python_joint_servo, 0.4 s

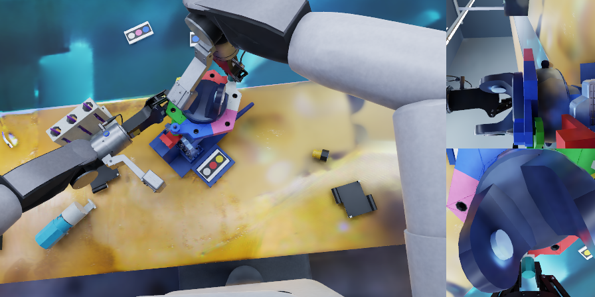R joints 99 2 -127 -59 26 11 65, 513 -26 127, 11 -11 -99, 78 63 2, 17. L joints -65 51 119 -80 26 -11 45, 475 107 123, 57 -82 -10, -5 9 -100, 25. Camera 151 -13 854, 25 3 -97, -9 -99 -6
right.servo_j([1.729, 0.031, -2.212, -1.033, 0.447, 0.193, 1.141])
right.gripper.move(0.017)
left.servo_j([-1.133, 0.893, 2.072, -1.389, 0.453, -0.192, 0.781])
left.gripper.move(0.025)

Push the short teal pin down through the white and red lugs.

right.gripper.move(0.000)
left.servo_j([-1.134, 0.897, 2.074, -1.388, 0.450, -0.186, 0.768])
left.gripper.move(0.026)
